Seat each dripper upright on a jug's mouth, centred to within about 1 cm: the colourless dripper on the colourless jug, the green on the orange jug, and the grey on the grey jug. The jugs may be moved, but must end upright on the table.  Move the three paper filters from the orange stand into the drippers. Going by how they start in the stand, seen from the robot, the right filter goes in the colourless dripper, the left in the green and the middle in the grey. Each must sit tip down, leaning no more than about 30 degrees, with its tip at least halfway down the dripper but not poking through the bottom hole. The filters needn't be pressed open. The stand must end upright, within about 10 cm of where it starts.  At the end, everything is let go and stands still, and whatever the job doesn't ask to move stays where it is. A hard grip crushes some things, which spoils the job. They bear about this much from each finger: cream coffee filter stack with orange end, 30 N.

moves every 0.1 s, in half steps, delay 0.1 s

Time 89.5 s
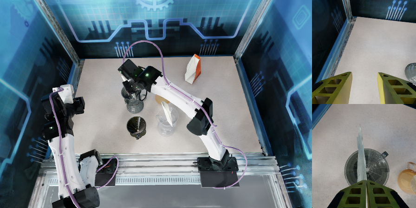C560 R469675376466580550586505551000 L408667356486560579598499518035

R500502500499500498509
R500502500499500498507
hold
R502494499
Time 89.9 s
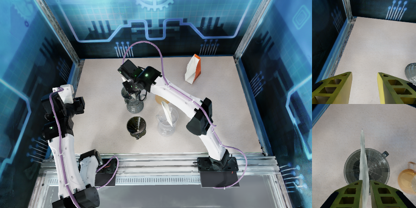C560 R469676377467580549586505551010 L408667356486560579598499518035

R502492499
R503496497
R513482487
R522466479
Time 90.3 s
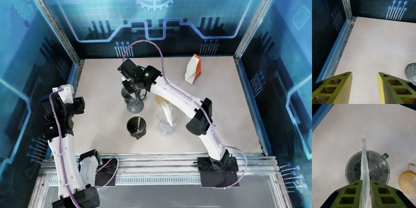C560 R468674377466580550586506551010 L408667356486560579598499518035

R546462493503510497500
R568468514507522496500
R588490531509532492507
R599480551517540496507
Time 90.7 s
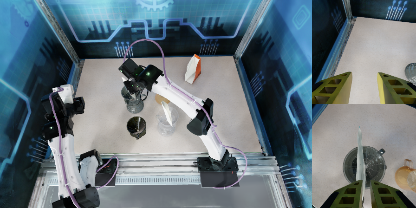C560 R472674376470582549587503549011 L408667356486560579598499518035

R593466556523540502500
R584458560528540508505
R579458561530542509505
R573460559530538509500
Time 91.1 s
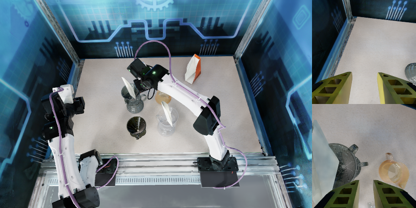C560 R485678382483582555593495535019 L408667356486560579598499518035

R575464562532540507506
R579468564532542507505
R576466557532540507500
R577466558532542507505
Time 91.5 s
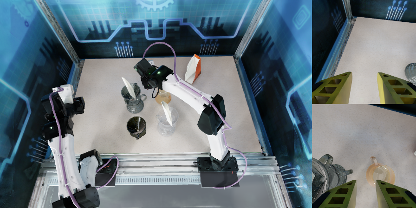C560 R495682390494578562597491521025 L408667356486560579598499518035

R580468559534544506505
R575466552532540507500
R579474554532542504500
R582476555534544506500
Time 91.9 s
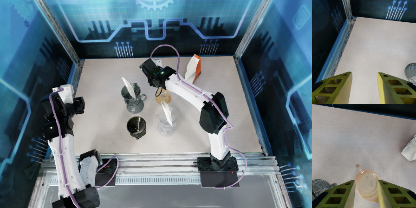C560 R504686397506574567599487505029 L408667356486560579598499518035

R575474550532540504500
R578484550534542503500
R576492551533542502500
R572496547530540501500
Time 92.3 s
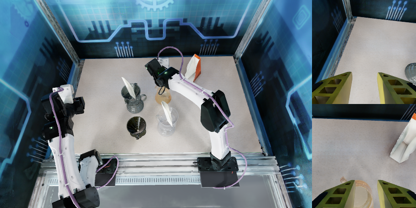C560 R514689403518567572598486488029 L408667356486560579598499518035

R574506548531542500500
R575524550529544497500
R570536546525542495500
R572546547523542494500
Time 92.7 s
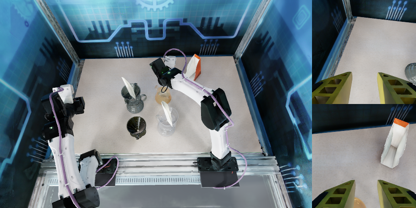C560 R522691410530560574595488471029 L408667356486560579598499518035

R577544546525544495500
R572534539525542495500
R570532538525540495500
R564526533525538495500
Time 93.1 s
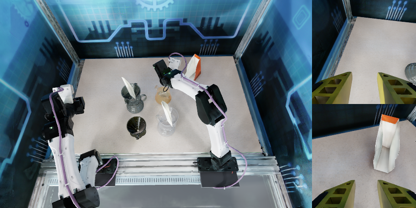C560 R531700417543555572589488456029 L408667356486560579598499518035

R558518530525534495500
R551510528522532495500
R542498522520526496500
R537490519522524498500
